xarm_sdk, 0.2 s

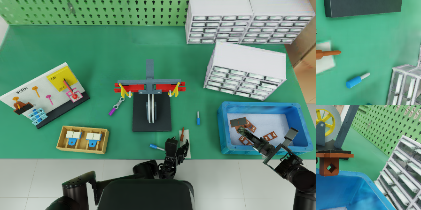R 418 -376 153, 73 63 -25, 15 -51 -85, 5. L 400 -123 29, 81 -33 -49, -26 -94 21, 53. Camera 138 -19 990, 43 1 -90, 2 -100 0
right.set_servo_cartesian([418.1, -376.0, 153.4, -106.5, -27.6, -41.3])
right.set_gripper_position(41)
left.set_servo_cartesian([399.6, -122.7, 29.4, 156.9, -58.1, 4.5])
left.set_gripper_position(428)

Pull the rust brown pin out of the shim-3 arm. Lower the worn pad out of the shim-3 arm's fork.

right.set_servo_cartesian([408.0, -309.8, 159.8, -114.9, -29.3, -29.3])
right.set_gripper_position(0)
left.set_servo_cartesian([386.2, -109.6, 54.0, 157.3, -61.0, 2.2])
left.set_gripper_position(723)
